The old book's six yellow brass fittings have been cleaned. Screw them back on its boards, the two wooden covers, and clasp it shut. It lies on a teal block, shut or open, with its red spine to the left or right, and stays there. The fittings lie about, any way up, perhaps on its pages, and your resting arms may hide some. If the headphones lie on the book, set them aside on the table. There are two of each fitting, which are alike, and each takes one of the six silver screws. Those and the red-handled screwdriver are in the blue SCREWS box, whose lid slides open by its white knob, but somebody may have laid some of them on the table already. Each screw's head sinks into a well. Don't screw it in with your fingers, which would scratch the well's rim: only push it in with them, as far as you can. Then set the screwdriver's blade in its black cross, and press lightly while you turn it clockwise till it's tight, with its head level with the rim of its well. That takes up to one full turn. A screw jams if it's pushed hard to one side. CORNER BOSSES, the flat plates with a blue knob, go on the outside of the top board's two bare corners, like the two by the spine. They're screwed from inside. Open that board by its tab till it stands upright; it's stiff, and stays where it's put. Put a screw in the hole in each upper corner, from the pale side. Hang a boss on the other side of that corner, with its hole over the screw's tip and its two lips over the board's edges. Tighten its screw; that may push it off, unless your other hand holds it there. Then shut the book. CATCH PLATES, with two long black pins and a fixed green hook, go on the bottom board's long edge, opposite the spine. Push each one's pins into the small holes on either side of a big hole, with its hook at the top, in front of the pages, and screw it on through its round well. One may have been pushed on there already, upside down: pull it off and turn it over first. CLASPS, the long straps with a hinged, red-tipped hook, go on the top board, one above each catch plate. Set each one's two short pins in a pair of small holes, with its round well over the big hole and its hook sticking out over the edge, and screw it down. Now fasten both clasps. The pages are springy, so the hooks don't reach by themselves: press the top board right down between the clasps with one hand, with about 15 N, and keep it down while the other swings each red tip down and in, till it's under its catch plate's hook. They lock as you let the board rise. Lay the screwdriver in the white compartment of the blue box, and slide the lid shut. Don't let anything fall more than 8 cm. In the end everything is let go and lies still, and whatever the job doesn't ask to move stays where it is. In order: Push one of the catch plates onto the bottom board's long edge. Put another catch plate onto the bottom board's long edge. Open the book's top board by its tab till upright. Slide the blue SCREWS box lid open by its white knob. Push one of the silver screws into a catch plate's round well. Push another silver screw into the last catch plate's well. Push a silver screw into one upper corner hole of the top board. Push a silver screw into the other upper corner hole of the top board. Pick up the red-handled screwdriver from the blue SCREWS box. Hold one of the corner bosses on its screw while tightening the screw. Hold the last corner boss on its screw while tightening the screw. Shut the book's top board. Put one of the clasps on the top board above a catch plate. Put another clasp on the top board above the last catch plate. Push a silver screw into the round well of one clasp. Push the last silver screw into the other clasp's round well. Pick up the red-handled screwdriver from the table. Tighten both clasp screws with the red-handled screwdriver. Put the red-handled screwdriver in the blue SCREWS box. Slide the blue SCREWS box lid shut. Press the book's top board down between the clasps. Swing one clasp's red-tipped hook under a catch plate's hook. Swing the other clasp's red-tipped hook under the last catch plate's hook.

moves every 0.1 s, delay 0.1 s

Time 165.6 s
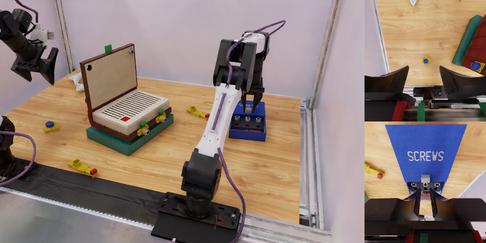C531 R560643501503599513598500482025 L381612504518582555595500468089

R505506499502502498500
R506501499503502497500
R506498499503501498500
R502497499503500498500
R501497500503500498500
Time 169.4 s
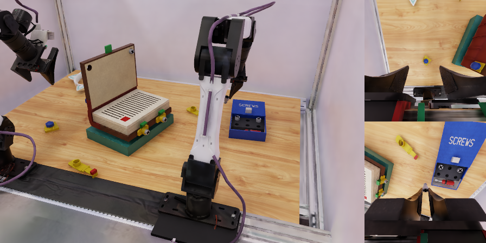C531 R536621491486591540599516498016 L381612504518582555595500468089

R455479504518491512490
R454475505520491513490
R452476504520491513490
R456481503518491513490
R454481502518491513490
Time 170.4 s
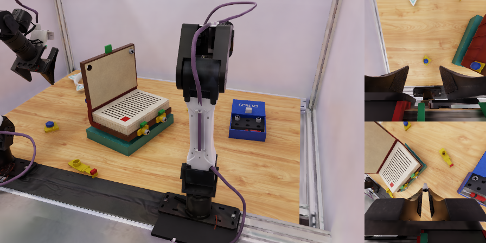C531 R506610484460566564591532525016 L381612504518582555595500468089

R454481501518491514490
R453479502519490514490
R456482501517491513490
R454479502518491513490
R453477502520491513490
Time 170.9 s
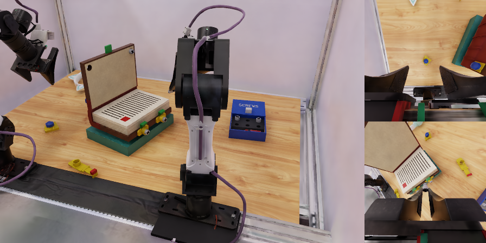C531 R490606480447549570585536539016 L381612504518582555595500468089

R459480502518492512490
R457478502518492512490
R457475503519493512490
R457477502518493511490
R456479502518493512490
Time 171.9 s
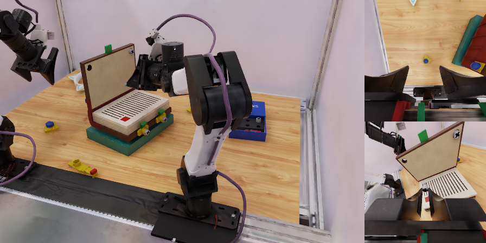C531 R457599474426511566565534568016 L381612504518582555595500468089

R461476503517496511490
R467475505516497511490
R473476505514498510490
R477480505512499509490
R481483504510499508490
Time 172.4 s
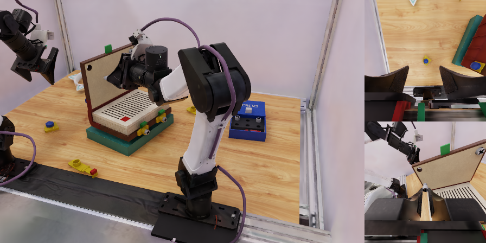C531 R445594474421495562558528576016 L381612504518582555595500468089

R484485504508499507490
R486486504507499506490
R489488504506500505490
R489490506505500505490
R489490508504500504490
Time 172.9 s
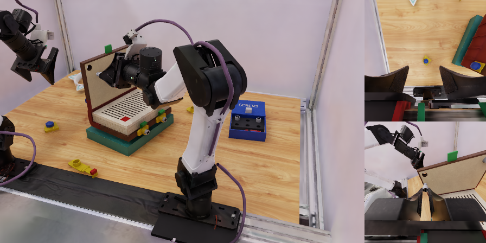C531 R441592473421489560556526579016 L381612504518582555595500468089

R489491510504500503490
R488490510503500503490
R490486509504500504490
R492486507504500504490
R494488506504500504490
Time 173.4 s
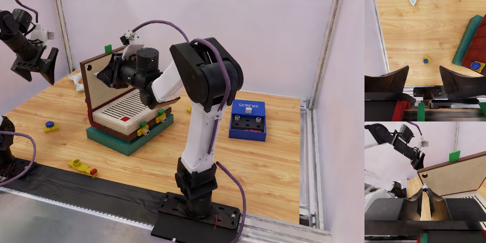C531 R439593474421489560556526578016 L381612504518582555595500468089

R494488506504500503490
R494488506504500503490
R494489506504500503490
R495490505503500503490
R497493503502500502490
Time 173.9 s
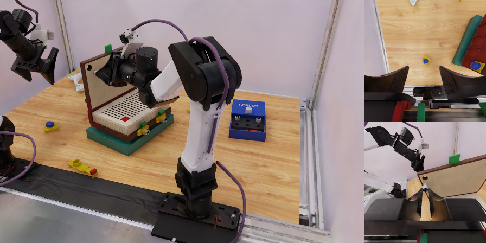C531 R438591476421486560556525579016 L381612504518582555595500468089

R499495501
R499497500
hold
hold
hold
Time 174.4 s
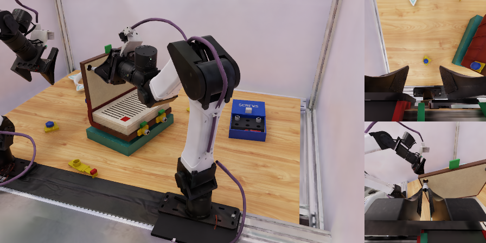C531 R437589476421484560555525579016 L381612504518582555595500468089

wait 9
R499503502499500499490
R498505503498501497490
R496504504498501497490
R495503504498501497490
R494502505499501497490
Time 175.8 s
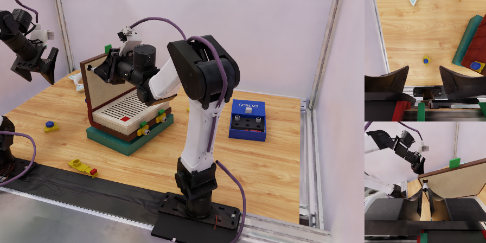C531 R436589477422486560556526579016 L381612504518582555595500468089

R494502506
R494502506
R494502506501501499490
R494501505
R493499505
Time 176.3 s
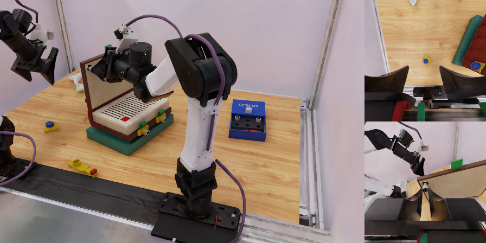C531 R434590479422489561557527578016 L381612504518582555595500468089

R495496504
R497497503
R499499502
hold
hold
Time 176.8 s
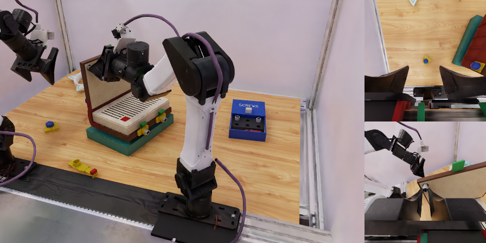C531 R432590480422488561557527578016 L381612504518582555595500468089

hold
hold
hold
hold
hold
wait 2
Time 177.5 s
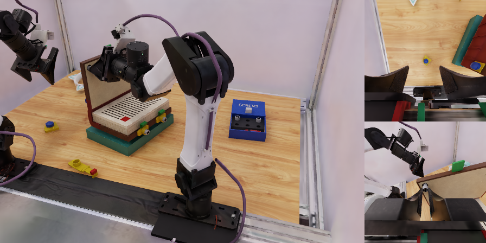C531 R432590480422488561557526578016 L381612504518582555595500468089

hold
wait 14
R499500500
hold
hold
R499501501
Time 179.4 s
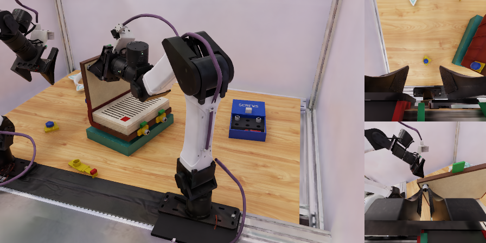C531 R432589480422488561557525578016 L381612504518582555595500468089

R499501502
R498501502
R498500501
R498499501
R499499501
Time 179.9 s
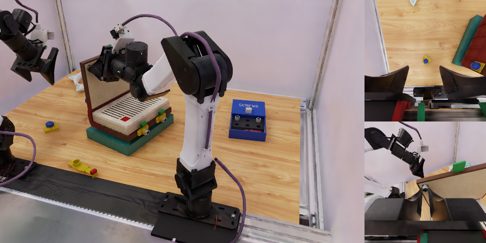C531 R431590480422488561557525578016 L381612504518582555595500468089

R499499502
R498500502
R498500502
R497499502
R497499502
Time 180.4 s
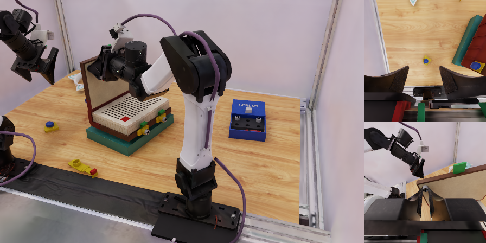C531 R431589481422488561557525578016 L381612504518582555595500468089

R497500502
R498500501
hold
hold
hold
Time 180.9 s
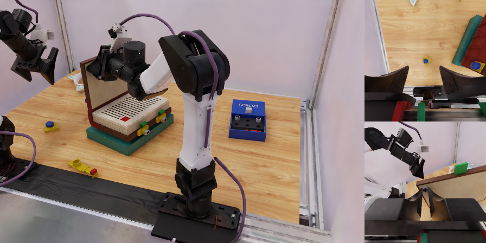C531 R430590481422488561557525578016 L381612504518582555595500468089

R500499500501500501514
R500499500501500501510
R500499500501500501509
hold
R499499498
R499499498
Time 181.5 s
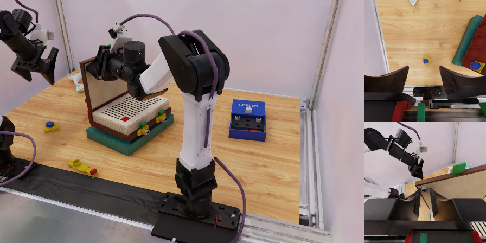C531 R430590482423488562558526577026 L381612504518582555595500468089

R507505493499498499500
R516510489497499497500
R522510484497499497500
R526509481496499497500
R537505488496498493500
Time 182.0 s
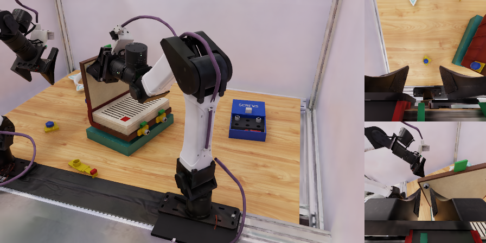C531 R433589478421486560556525579026 L381612504518582555595500468089

R545507494495497488500
R546512497494496484500
R546521495492494481488
R543526492490491479488
R541526491490491480491
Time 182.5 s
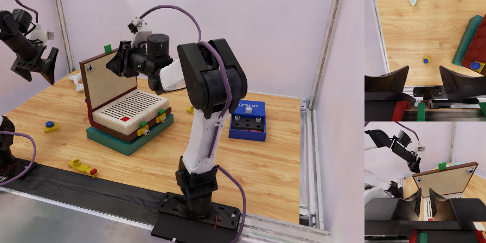C531 R450587479420496559558518580015 L381612504518582555595500468089

R541527491490490480500
R541530488489489480500
R539531489488490481500
R541532488488490481500
R541534486487490481500
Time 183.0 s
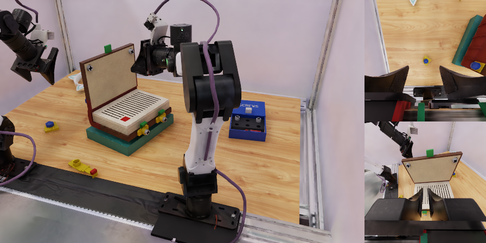C531 R464590480418514555556510582014 L381612504518582555595500468089

R538535486487490482500
R540536484487490483500
R540536482487489483500
R537533481487490485500
R537532480487491485500
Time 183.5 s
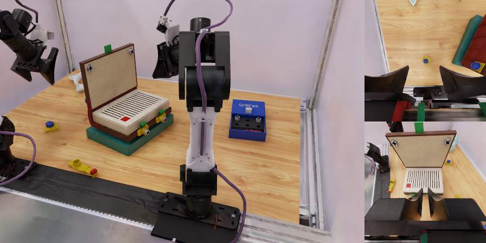C531 R480597483420535549553502585014 L381612504518582555595500468089

R537533477486491485500
R537530478487491485500
R540532479487492484500
R541533478486492484500
R538530477487493485500
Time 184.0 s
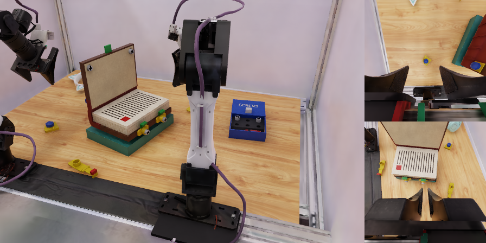C531 R496607485427556540546497589014 L381612504518582555595500468089

R539529478487492485500
R539528477487492485500
R537525478487493486500
R538527478486493486500
R539527478486493485500
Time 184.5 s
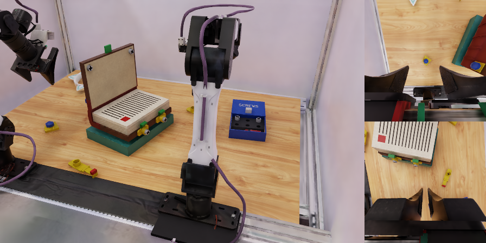C531 R510615486437570533540492592014 L381612504518582555595500468089

R537525478487493486500
R539526478487494486500
R540526477486494486500
R539525478487494487500
R539526480487494486500
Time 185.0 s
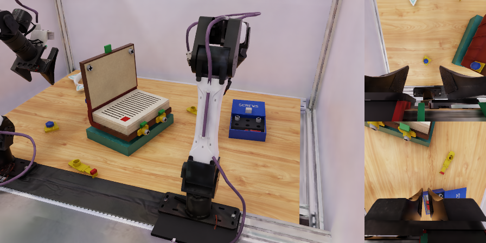C531 R526626488453585525531490594014 L381612504518582555595500468089

R539526480487494486500
R540524482488494486500
R530517482490495491500
R528515481490496492500
R525513481491496493500
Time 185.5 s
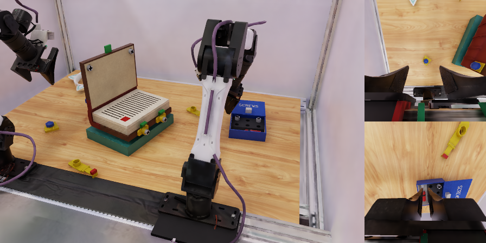C531 R539634488467593518524490597014 L381612504518582555595500468089

R524513482491496493500
R522514481490497494500
R519512480490498495500
R515510480490498496500
R510506480491499498500
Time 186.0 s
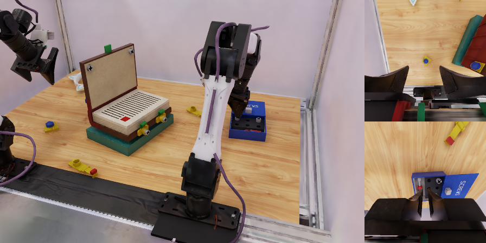C531 R547638489476596515519490598014 L381612504518582555595500468089

R505506480492499500500
R501508480492500502500
R499510479492500503500
R498513478491500504500
R496516476490500504500
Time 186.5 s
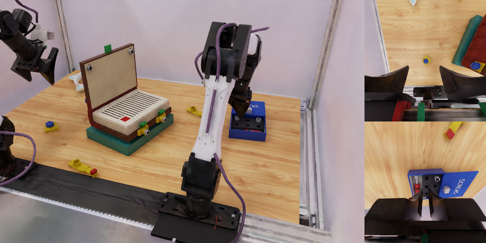C531 R549639491480596517518487597014 L381612504518582555595500468089

R495516474489500504500
R495514472488500505500
R495510472489500505500
R495509472489500505500
R495508472489500505500
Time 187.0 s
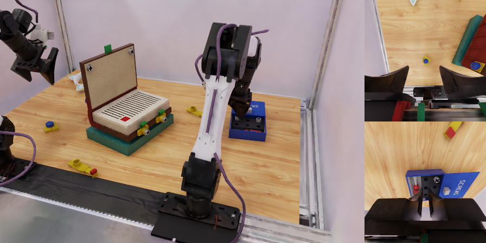C531 R550641491480597517517487598014 L381612504518582555595500468089

R494508472489500505500
R494508473489501504500
R494506476490501504500
R494503482492500503500
R496501488495500502500
